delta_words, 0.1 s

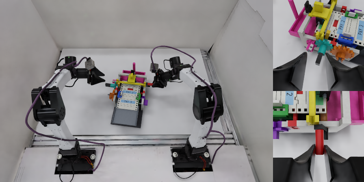R 102 830 562, -80 58 13, 14 -3 99, 16. L -196 773 574, 95 24 20, 21 1 -98, 37. Camera 946, 0 85 53, 100 0 0

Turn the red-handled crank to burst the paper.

R right 2 up 2 away 14 tipnear 2 tipleft 1 close 16 L right 0 tipaway 0 open 1
